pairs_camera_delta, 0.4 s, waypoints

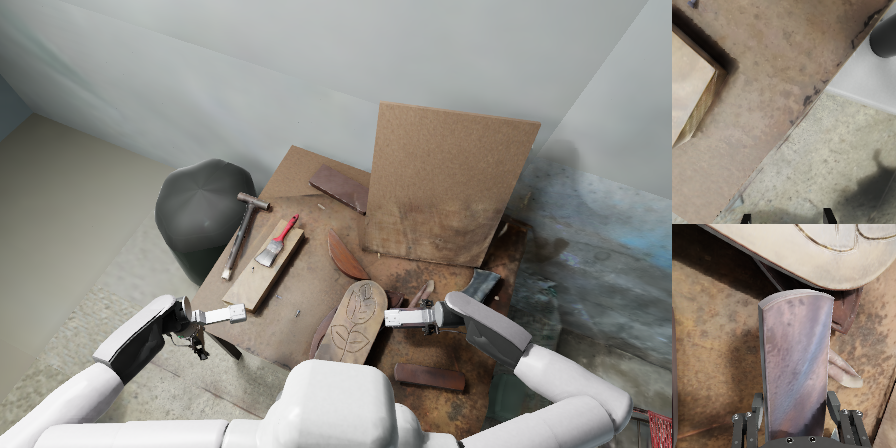R 263 277 1174, -2 26 96, -1 -96 26, 60. L -380 337 1137, -2 49 87, 27 84 -47, 69. Camera 1260, 2 -49 -87

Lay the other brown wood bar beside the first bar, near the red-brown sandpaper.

R: position x=+53 y=+24 z=+11 rotation rx=+0.0 ry=+2.9 rz=+5.4 grip=-20 | L: position x=+0 y=+0 z=+0 rotation rx=+0.0 ry=+0.1 rz=+0.0 grip=+1
